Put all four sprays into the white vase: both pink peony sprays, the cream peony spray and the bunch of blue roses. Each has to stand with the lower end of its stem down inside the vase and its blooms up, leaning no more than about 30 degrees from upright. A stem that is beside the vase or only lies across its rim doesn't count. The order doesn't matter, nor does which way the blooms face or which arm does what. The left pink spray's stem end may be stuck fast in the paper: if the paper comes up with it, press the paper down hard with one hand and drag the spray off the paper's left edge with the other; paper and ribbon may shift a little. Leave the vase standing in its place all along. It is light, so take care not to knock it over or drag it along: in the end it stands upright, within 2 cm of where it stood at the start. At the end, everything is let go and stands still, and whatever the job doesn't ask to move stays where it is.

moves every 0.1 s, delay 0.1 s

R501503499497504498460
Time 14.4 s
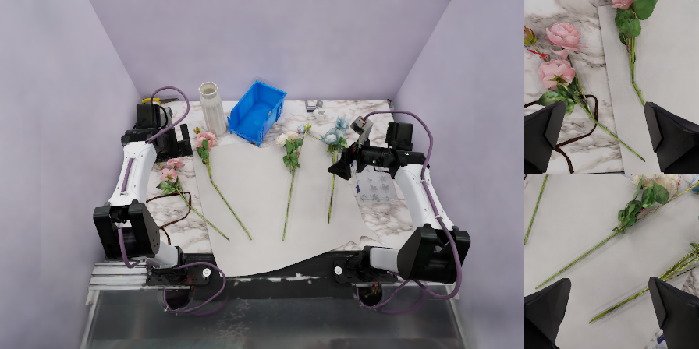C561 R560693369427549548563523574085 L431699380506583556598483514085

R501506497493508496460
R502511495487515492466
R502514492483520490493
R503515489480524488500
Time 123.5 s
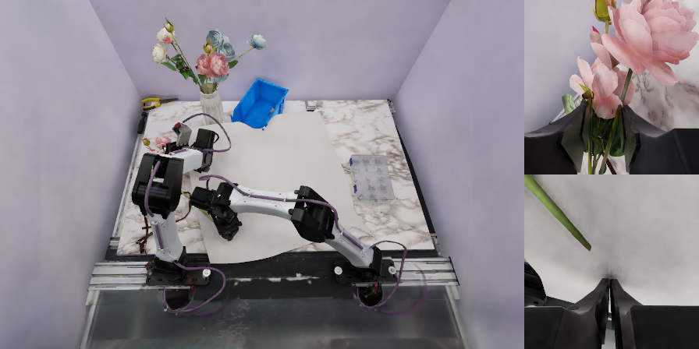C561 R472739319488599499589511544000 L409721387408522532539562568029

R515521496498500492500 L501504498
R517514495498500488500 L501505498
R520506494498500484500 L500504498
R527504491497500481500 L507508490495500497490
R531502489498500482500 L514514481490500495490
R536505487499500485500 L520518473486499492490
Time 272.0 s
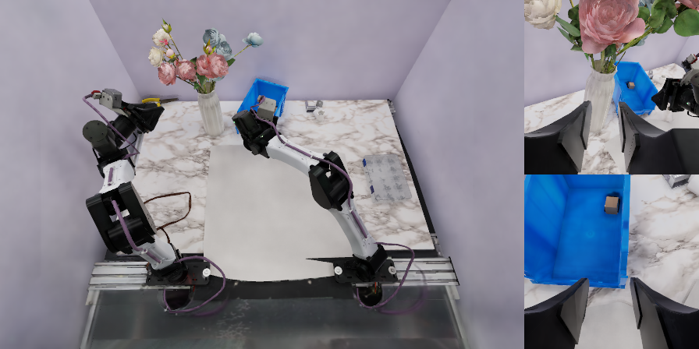C561 R504717423527539588595504469045 L421661400554483583580479444028

R513510508499504494500
R510505502499503495500
R509503499499502495500
R508503499499502495500
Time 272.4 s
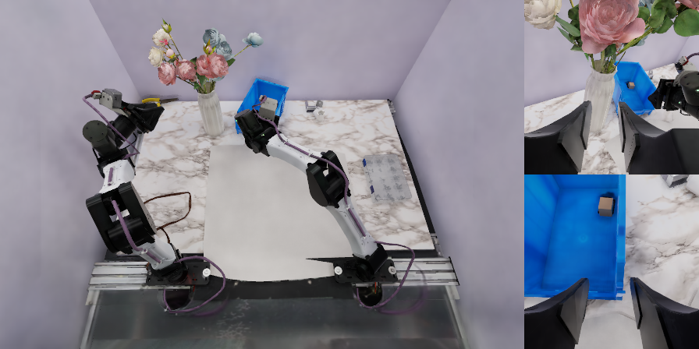C561 R506719426529539587594503467045 L421661400554483583580479444028

R508503498499502495500
R507503498499502496500
R505503498499502496500
R504504498499501497500
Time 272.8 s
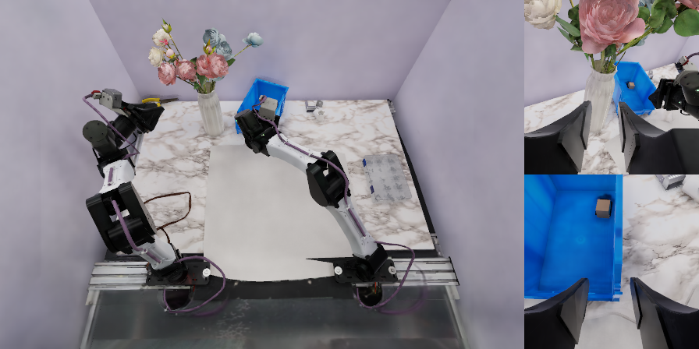C561 R507719426531538587594502466045 L421661400554483583580479444028

R502504498
R502504499
R501504499
R500504499
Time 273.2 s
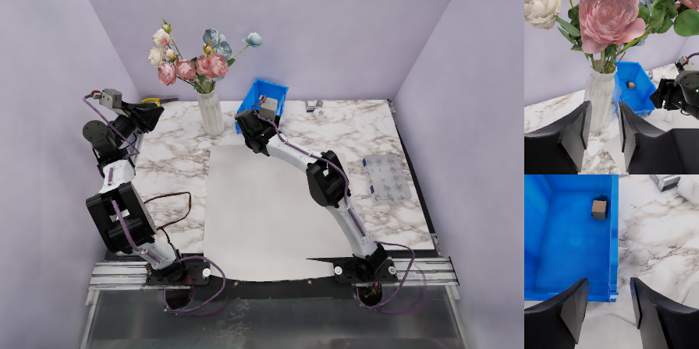C561 R508719425532538587594499466045 L421661400554483583580479444028

R500504499
R500504499
R500504499
R500503499
R500503500
R500503500
R500503500
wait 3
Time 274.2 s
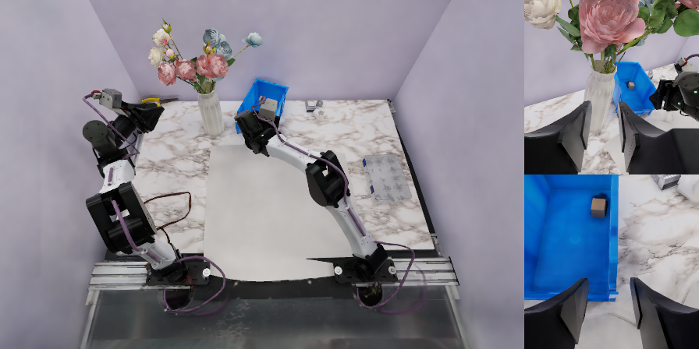C561 R508720425532538587594499466045 L421661400554483583580479444028

hold
R504503506502501500500
R508506512504501499500
R511509518507501498500
R514511523509502498500
R515508526510503498500
R513503526511503499500
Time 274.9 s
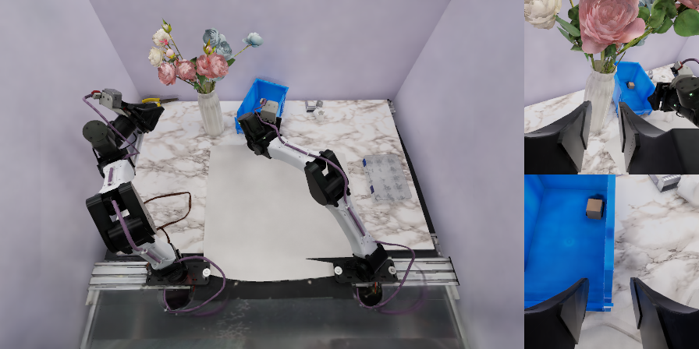C561 R512725429534535588594496465045 L421661400554483583580479444028

R507496519510502500460
R502492512508501501460
R499490507506501502469
R501493504504501500495
